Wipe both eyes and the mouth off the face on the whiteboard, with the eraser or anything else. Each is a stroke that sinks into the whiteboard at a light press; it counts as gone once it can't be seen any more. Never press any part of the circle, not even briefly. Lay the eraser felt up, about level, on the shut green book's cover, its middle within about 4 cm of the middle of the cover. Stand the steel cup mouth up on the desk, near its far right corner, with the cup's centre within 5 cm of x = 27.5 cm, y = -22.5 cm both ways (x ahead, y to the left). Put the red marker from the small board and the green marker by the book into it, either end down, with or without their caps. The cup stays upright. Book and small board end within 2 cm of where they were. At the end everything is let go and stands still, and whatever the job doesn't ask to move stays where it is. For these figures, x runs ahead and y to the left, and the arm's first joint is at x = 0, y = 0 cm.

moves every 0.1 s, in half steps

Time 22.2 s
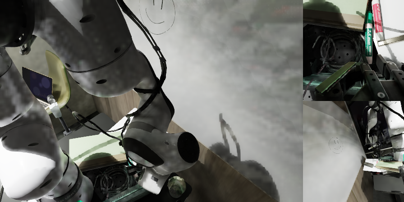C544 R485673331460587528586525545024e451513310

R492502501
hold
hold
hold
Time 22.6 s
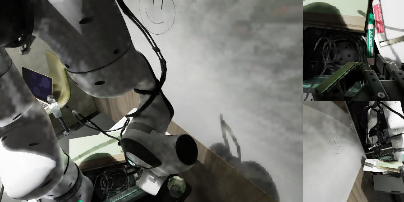C544 R485673331460587529587525543024e451513310

hold
R499514503503498492500
R495530504509498484500
R494530500507496484500
R488538492505492485500
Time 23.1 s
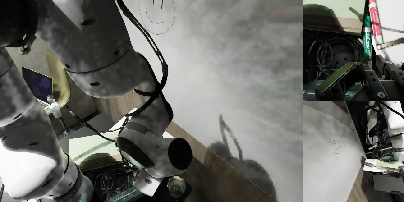C544 R484675333465587534589519542024e452514311

R491540488503492486500
R494536490501492487500
R496536489499492492500
R496534489498490494500
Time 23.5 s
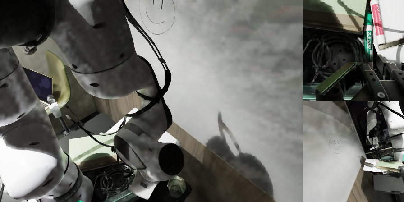C544 R483678333469588536589514542024e454514313

R498532488496492495500
R502534489497492497500
R505534490497492497500
R506534489497492497500
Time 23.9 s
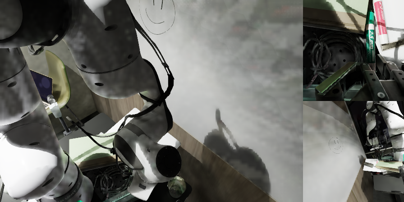C544 R483681333469588536589514543024e457516316

R506530489497492497500
R506524487497492497500
R506518487497492497500
R506516489497492497500
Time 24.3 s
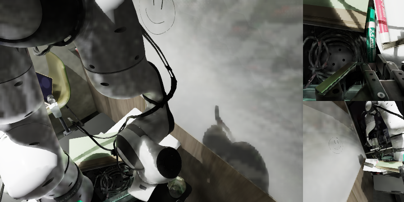C544 R483682333469588535589514543024e460517318

R506514489497494497500
R505512490497494497500
R503512490497494497500
R502508493
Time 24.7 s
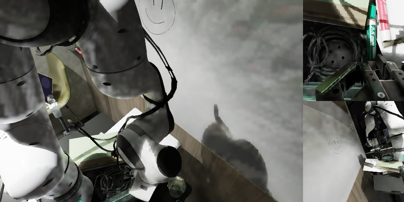C544 R483684332469589533588514545024e461517319

R502504495
hold
hold
hold
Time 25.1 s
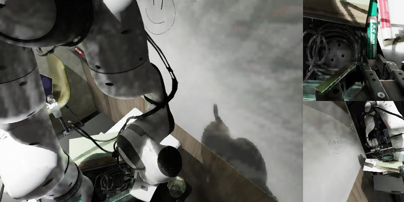C544 R483684331469589532588514546024e462518319

hold
hold
hold
hold
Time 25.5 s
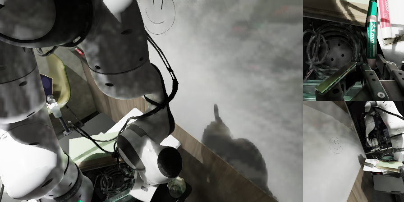C544 R483684331469589533588514546024e462518319

R499498503502500499475
R499498503502500499475
R499498503502500499478
R499498503502502499483
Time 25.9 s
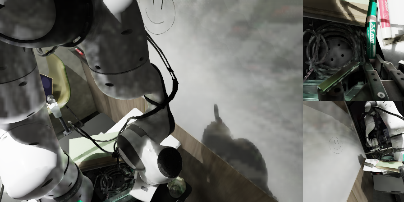C544 R484684331469589533588513546017e462518319

R499498503500500500483
R498498501500500500483
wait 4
R502492493
R505488485
R508478477
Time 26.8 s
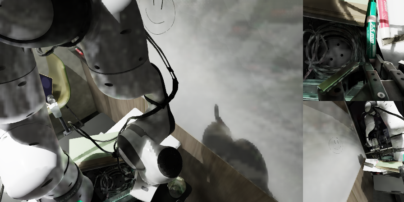C544 R484684331470589533588513546017e461518319

R511470472500502504490
R511454474497504508490
R511440479496504512490
R525426488486504508490
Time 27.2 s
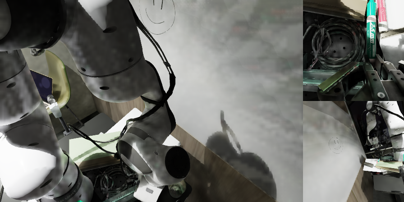C544 R487679327467589531587516547017e456515313

R541418495477504502490
R560420500465504492490
R571426505460506485490
R577432504454506481490
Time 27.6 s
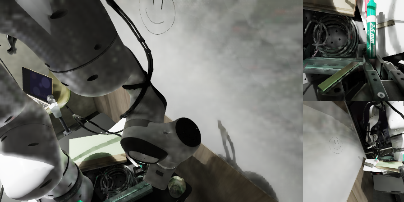C544 R496668326472595516588519544017e444512306

R580440501452504480490
R577446494450504481490
R575450488448504482490
R571452483448504482490
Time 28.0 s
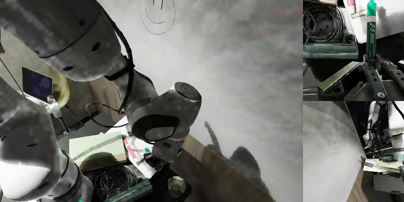C544 R507660327484598493590517540017e438511305

R567454480445504481490
R565458479445504479490
R562460478445502479490
R558464478445502479490
